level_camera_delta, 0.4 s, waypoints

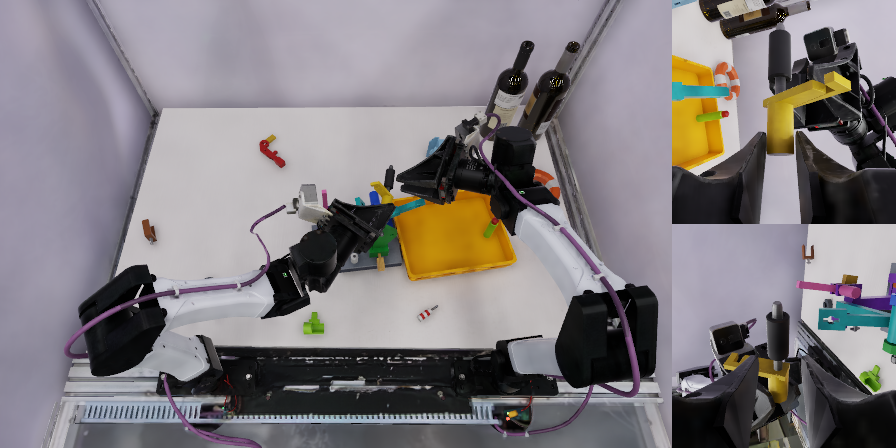R 114 691 481, -88 23 41, 27 96 3, 33. L 71 703 423, 52 3 86, 24 -96 -12, 18. Camera 970, -2 87 49, 100 3 0

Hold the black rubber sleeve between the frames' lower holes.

R499499504500501500501 L500500500500500500482
